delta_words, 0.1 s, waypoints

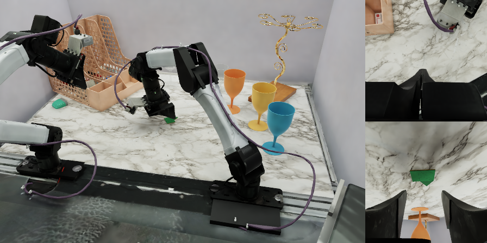R -55 646 1018, 16 98 12, -39 -5 92, 57. L -323 467 906, 50 64 58, 77 -2 -64, 0. Camera 687, 0 56 83, 100 0 0

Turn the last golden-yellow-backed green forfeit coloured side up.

R right 1 down 14 tipaway 0 L right 1 near 1 tipaway 0
